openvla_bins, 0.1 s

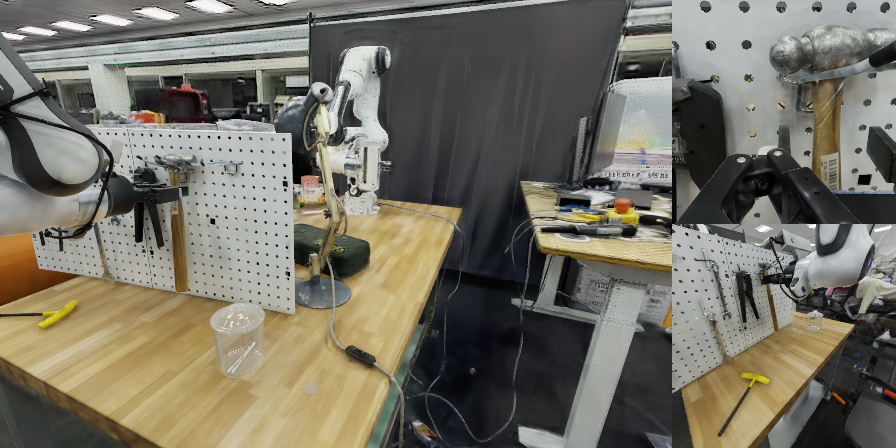R -354 -75 745, 40 -18 90, 92 13 -38, 59. Camera 444, 1 -95 -30

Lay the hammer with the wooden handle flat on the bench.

128 128 128 128 128 128 173
